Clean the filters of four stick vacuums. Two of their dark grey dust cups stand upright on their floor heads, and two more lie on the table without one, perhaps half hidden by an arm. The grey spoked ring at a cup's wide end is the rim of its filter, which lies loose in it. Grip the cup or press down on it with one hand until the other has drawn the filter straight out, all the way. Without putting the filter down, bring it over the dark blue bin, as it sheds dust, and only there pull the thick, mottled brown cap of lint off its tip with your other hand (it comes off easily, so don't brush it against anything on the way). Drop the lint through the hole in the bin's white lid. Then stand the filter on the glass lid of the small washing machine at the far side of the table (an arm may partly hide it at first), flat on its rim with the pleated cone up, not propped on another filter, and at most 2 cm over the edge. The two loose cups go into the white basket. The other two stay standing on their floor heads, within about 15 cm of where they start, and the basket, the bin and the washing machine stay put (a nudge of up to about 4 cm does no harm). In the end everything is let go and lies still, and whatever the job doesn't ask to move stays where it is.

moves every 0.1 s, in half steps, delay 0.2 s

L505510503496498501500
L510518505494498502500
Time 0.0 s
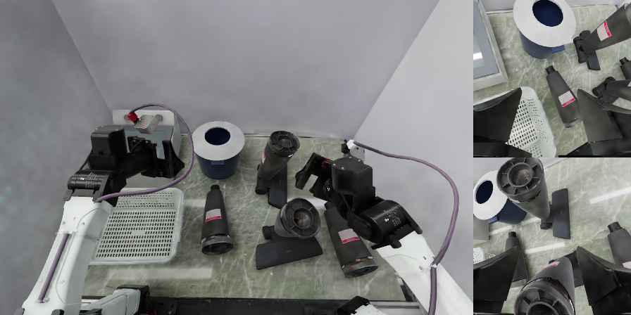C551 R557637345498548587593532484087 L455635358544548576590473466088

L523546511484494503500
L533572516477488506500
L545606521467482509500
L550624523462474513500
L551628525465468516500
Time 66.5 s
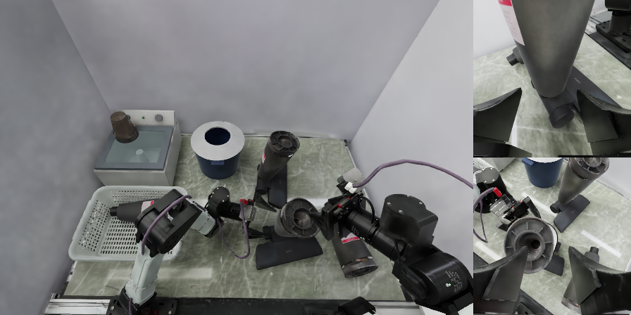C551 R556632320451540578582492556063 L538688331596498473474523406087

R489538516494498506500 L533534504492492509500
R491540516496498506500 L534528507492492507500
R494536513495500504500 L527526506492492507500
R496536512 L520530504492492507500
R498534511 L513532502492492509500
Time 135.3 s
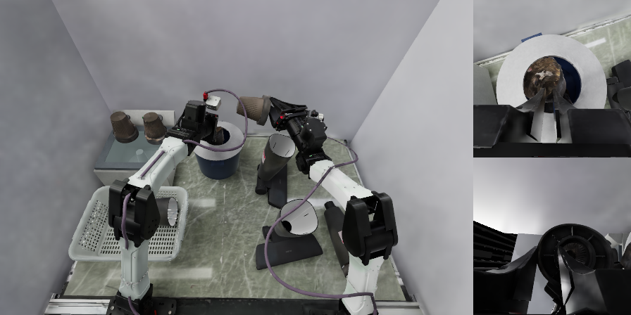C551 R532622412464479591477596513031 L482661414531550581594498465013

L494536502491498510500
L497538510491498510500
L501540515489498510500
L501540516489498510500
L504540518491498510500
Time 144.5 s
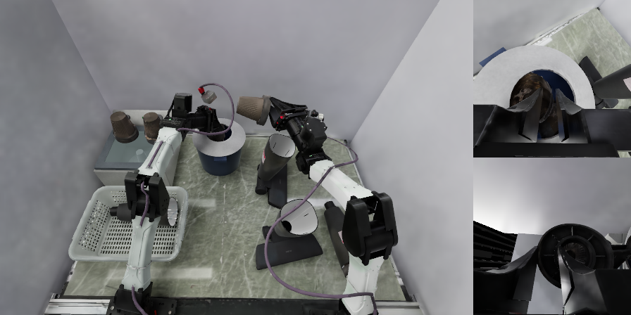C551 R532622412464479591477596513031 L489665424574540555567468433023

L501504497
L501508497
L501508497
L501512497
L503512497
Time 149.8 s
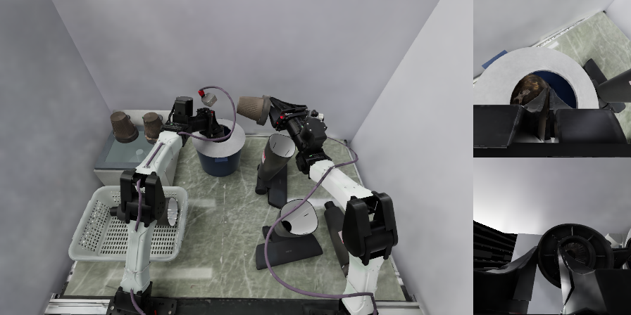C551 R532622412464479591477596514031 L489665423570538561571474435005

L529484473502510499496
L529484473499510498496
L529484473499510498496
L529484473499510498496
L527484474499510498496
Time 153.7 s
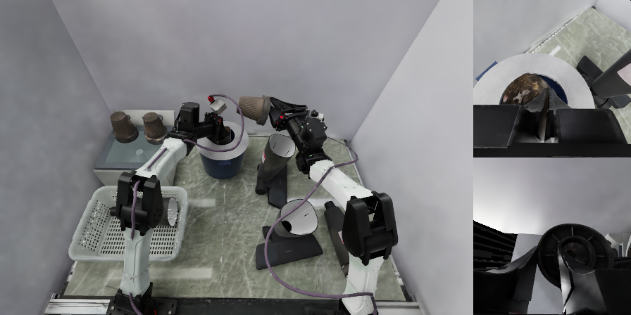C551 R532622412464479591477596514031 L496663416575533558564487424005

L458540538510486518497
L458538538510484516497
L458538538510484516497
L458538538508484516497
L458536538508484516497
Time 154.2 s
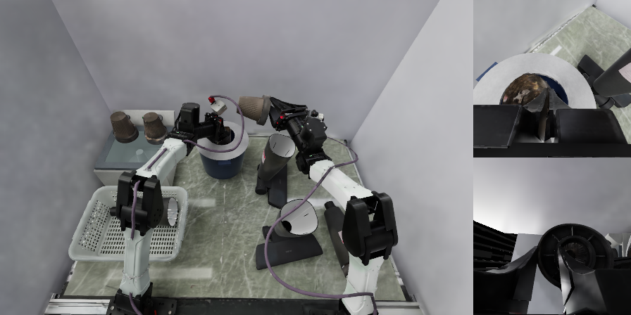C551 R532622412464479591477596514031 L496664416575532558564489424005

L459534535508486516497
L461534534505484515497
L464532531504484511497
L467530528501486508497
L472526522497488505497
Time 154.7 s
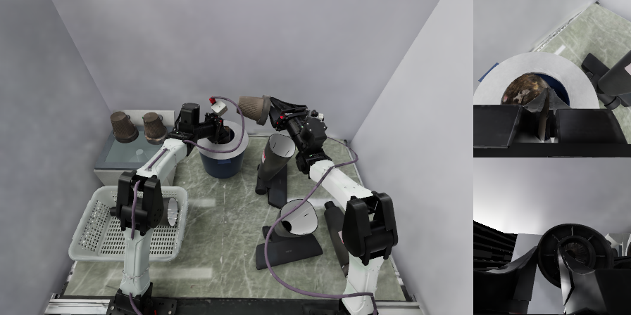C551 R532622412464479591477596514031 L496665417574533559564495423005

L475524515494490502497
L480520509492492503497
L484520503492494501497
L489518499492496501497
L494514496491496499497
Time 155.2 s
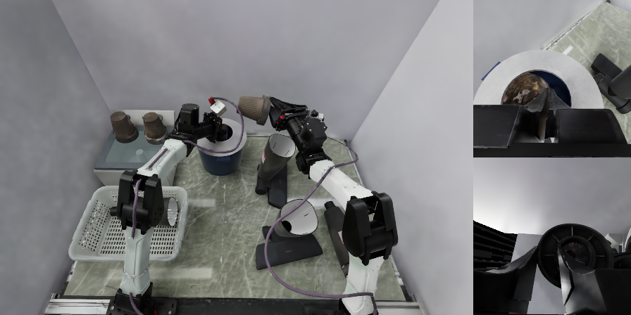C551 R532622412464479591477596514031 L493666421570532563567499426005

L498514494491498499497
L502512493491500499497
L502510493491500499497
L523496482494510496497
L545490472496516495497
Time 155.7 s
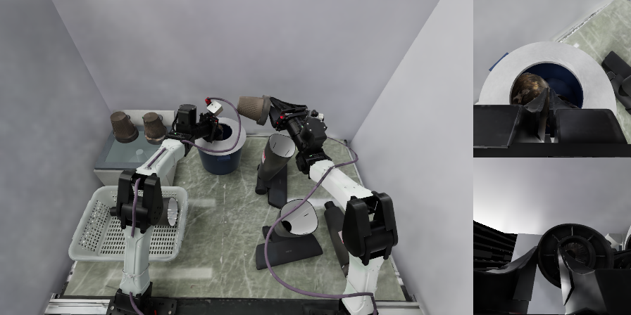C551 R532622412464479591477596514031 L487669424564535568573500431005

L500500500500500500497
L500500500
hold
L508500497
L508500497500502500514
L508500497500502500514
L506500498500502500512
hold
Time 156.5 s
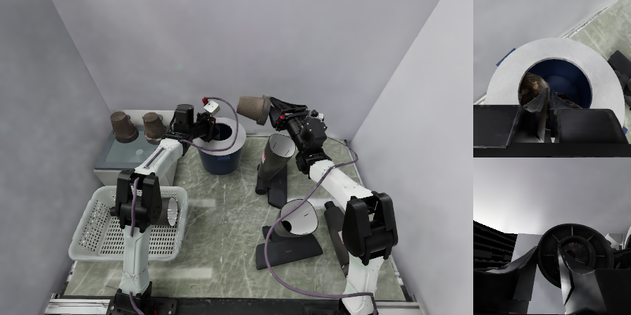C551 R532622412464479591477596514031 L486669424563536569574500432011

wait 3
L498492501
L497484499
L495466497
L492450496
L492432496
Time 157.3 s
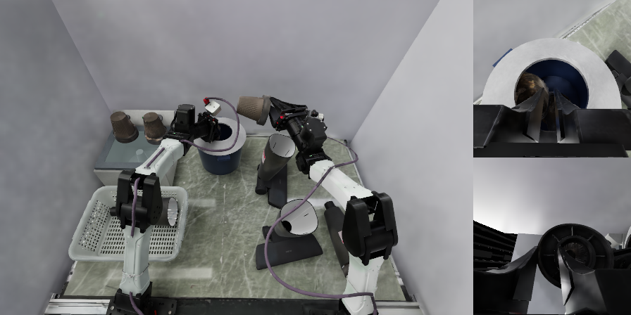C551 R532622412464479591477596514031 L486669424564537568573499432018

L491416499508500499500
L491410503512500498540
L491414505516500497540
L492426507516500497540
L492436509516500497531
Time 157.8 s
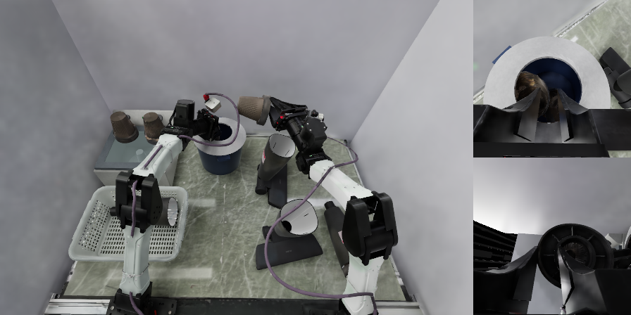C551 R532622412464479591477596514031 L486666421563542565573496432042

L493432511518500496527
L494430513521500495515
L494432515521500495500
L494434515521500495500
L494436515521500495500
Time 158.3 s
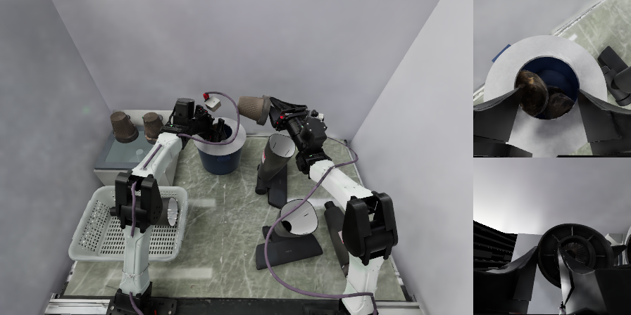C551 R532622412464479591477596514031 L486665421563543565573495432087

L498438511520500495500
L502446506516502497500
L504456501512502498500
L505466496508502499500
L504476492
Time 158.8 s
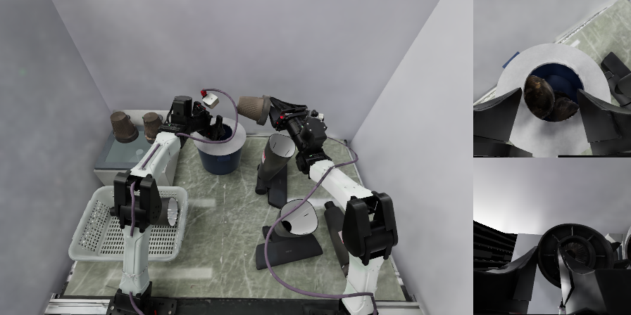C551 R532622412464479591477596514031 L484660423563538568574499433087

L504488492
L504500494
L505510496
L506514498
L504514499
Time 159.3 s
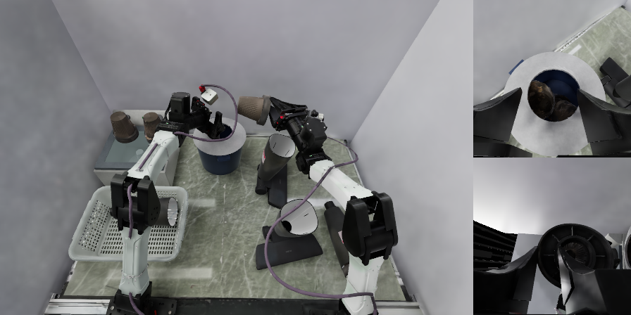C551 R532622412464479591477596514031 L484656423563535569574500433087

L504514499
L504514499
L504514499
L504514499
L504512499
L503516501494496500460
L501518504491492499460
L501524508484482495460
L499528515478470493474
L498536520471460489478
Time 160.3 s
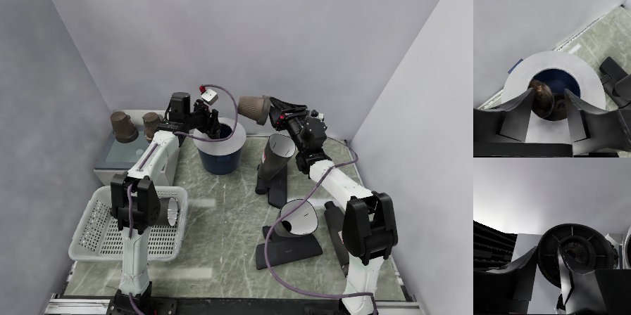C551 R532622412464479591477596514031 L484656423563536569574500433047

L499552523466454488489
L496568525462452488500
L491576524460450488500
L486570522463456491500
L485558518470462493500
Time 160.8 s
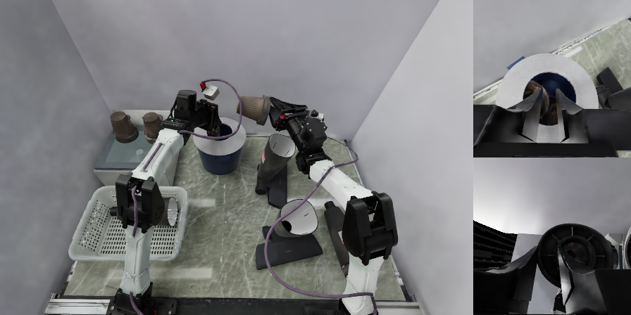C551 R532622412464479591477596514031 L486656425553540575584489447023

L487552511477472495500
L489552506484478497500
L496556506487484498500
L499562504489488499500
L501562504492490501500
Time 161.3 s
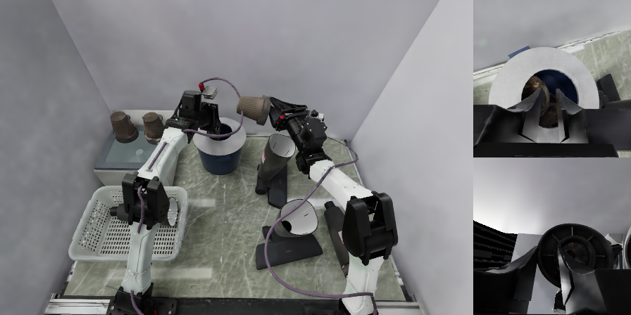C551 R532622412464479591477596514031 L485660426543547577590481461023

L502560506496490499500
L501548508497490499500
L499530509501490497500
L498510511504490499500
L497506510504490499500
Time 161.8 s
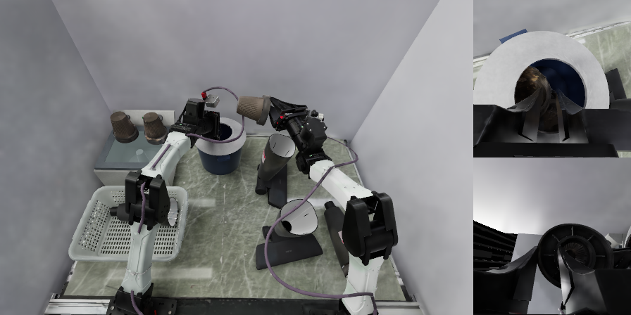C551 R532622412464479591477596514031 L486670425542552575591479463023

L496504508502492499500
L496506506501492497500
L496506506501492497500
L496506506501492497500
L495504504499492498500
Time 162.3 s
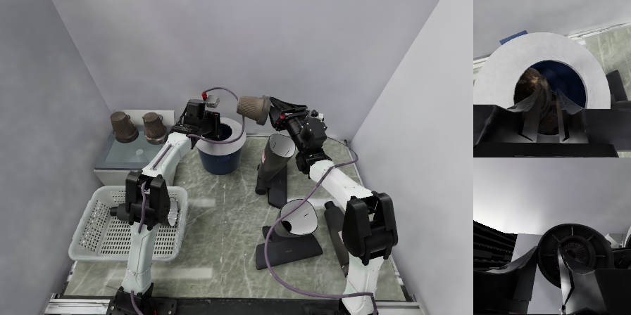C551 R532622412464479591477596514031 L486670426542550575591480463023

L494504500498494501500
L493504498
L495504497
L495504497
L497504497
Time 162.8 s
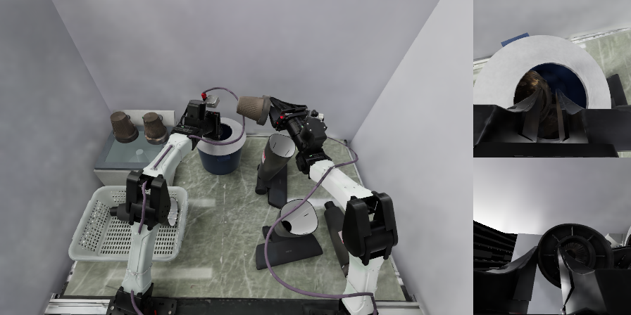C551 R532622412464479591477596514031 L486670427541549577591479465023

L499504496
L501504496
L501504496
L499504496
L499504496498500501478
L499504496498500501478
L501502497500500500486
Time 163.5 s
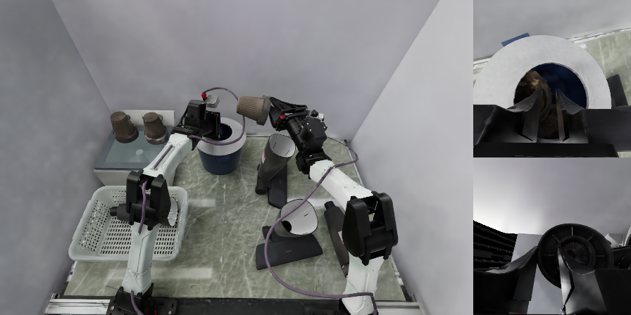C551 R532622412464479591477596514031 L486671427540549577592479466019

L502496499502502499495
hold
hold
L501496504
L502496506502500499496
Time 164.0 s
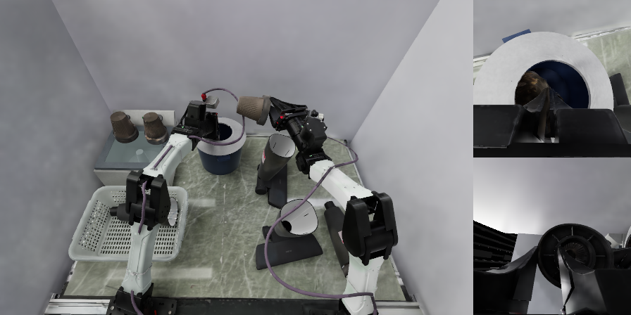C551 R532622412464479591477596514031 L486671426539551577592480467005

L503496509503498501496
L504498513
L502496518
L499496523503496503496
L500500525503496503496
L501502529505496503496
L503502528507496502496
L503502528509496501496
L503502527509496501496
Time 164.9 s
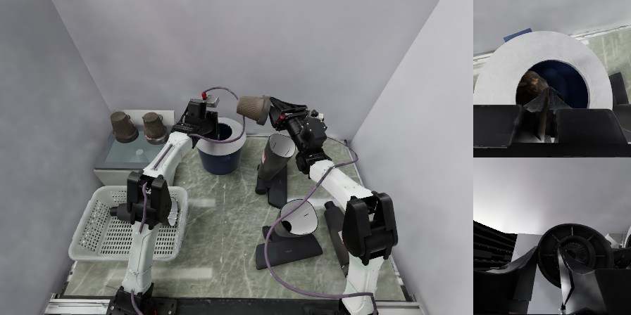C551 R532622412464479591477596514031 L485671426538553576593480468005

L503502527508498499496
L503502527508498499496
L503502527508498499496
L504502524508498499496
L502500518506498500496
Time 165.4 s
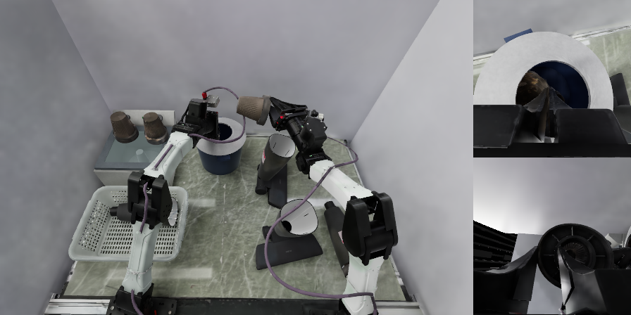C551 R532622412464479591477596514031 L486671427537553576593481468005

L502498512
L500496506
L501496504
L503494501
L503494501
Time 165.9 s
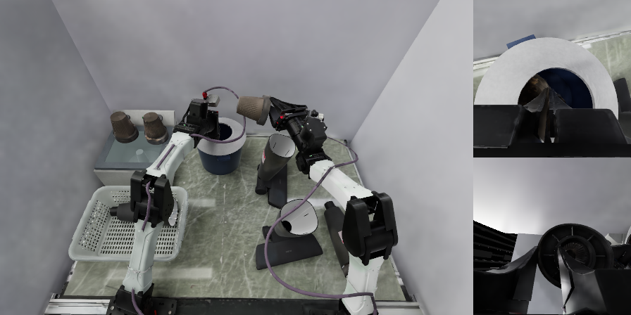C551 R532622412464479591477596514031 L486672429536551578593481469005

L502496499
L502494499
L502494499
L500494500
L500496500
L500496500
L500496500
L501496502
L501496504
L501498508503498501497
L500498513
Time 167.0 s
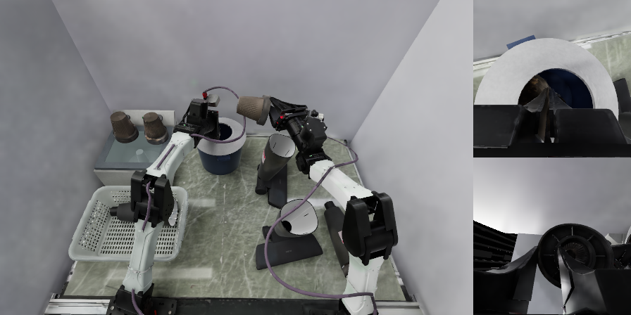C551 R532622412464479591477596514031 L486672430536551578593482469005

L501498515
L501498515503496501497
L498498513
L498498511
L497496510
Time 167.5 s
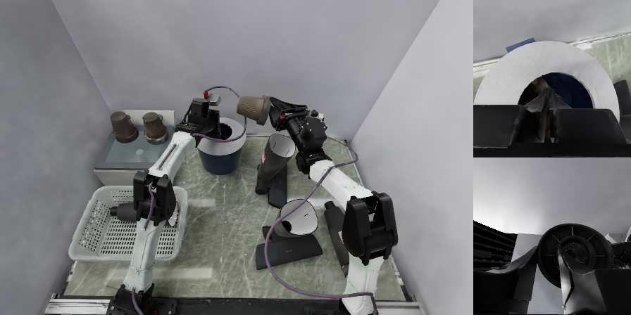C551 R532622412464479591477596514031 L486672431535551578594482470005

L496496508
L496496506
L495496504
L495496504
L497496503
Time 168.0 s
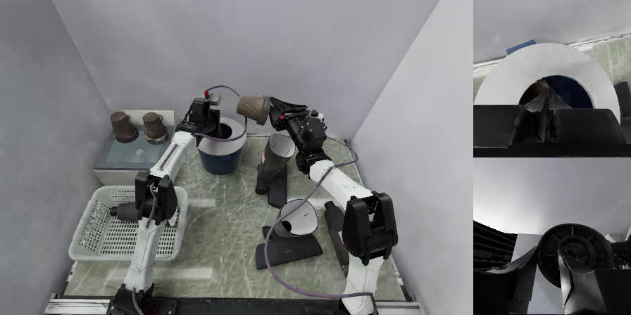C551 R532622412464479591477596514031 L487672432535551579594483470005

L497496503
L499498503
L499496503
L501496502
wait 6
L502500506503498501497
L503502508505498503497
L502506512505496503497
L499510517508494504497
L500512519508494504497
L500512519508494504497
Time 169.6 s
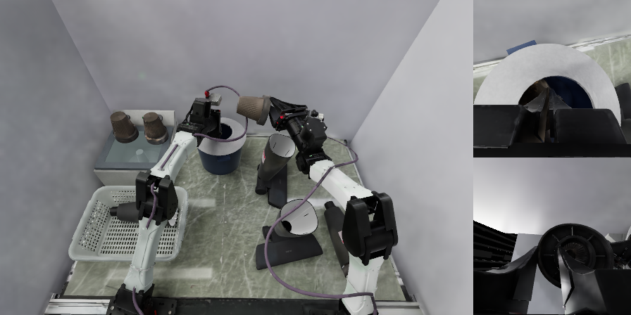C551 R532622412464479591477596514031 L487673432533551580594484472005

L499512515505496503497
L498510511
L499510509
L500508506
L499508504
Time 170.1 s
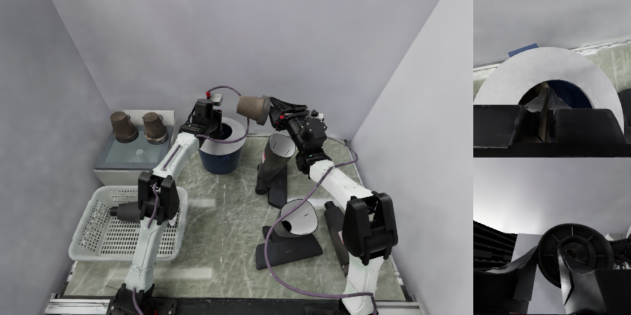C551 R532622412464479591477596514031 L487673434531549582595486473005

L499508504
L499508503
L500506500
L499506498
L499506498
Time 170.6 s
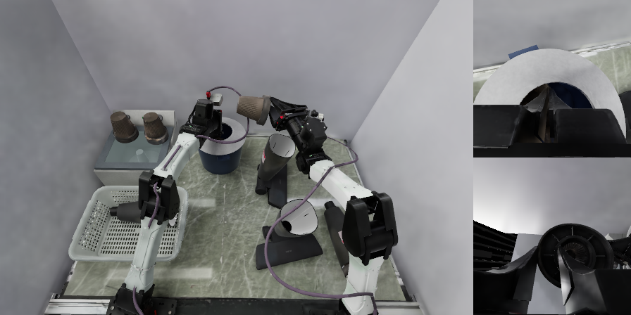C551 R532622412464479591477596514031 L487673435530548583595486473005

L499506498
L499506498
L501506497
L501506497
L499506496
L499504496
L499504496
L502504493498500501514
L505504490498500501511
L505504490498500501509
L500512487
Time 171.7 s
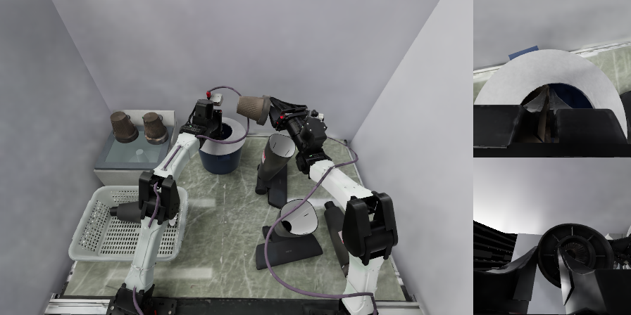C551 R532622412464479591477596514031 L487673436530547583595486473010

L499506485492500501500
L501498483492500501500
L500484481492500501500
L501470477492500501500
L500460470492500501500
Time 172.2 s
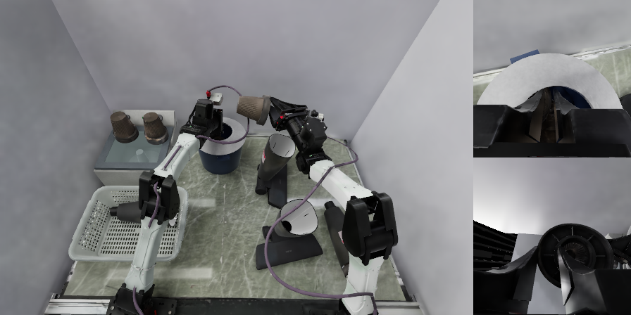C551 R532622412464479591477596514031 L487672436530545584595487473015

L499458465492500501500
L495462453490500501500
L492454439488500502500
L492446439490500501540
L493438443494500500540
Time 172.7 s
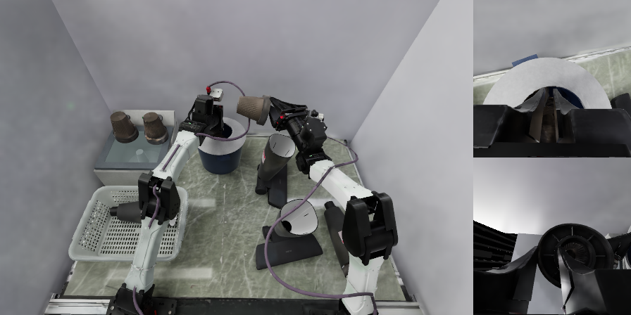C551 R532622412464479591477596514031 L488667435530545584595487473015

L495452455494500500540
L494478462492500501534
L495500466488500502530
L495504468488500502517
L494498468490500501500
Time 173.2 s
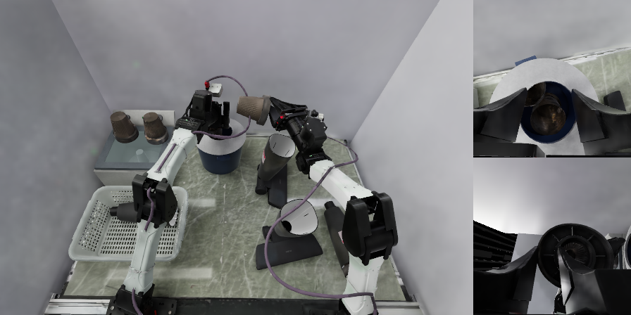C551 R532622412464479591477596514031 L488659431530544585595487472087

L494494470489500499500
L495490472491500499500
L498486482
L501490489
L501500496
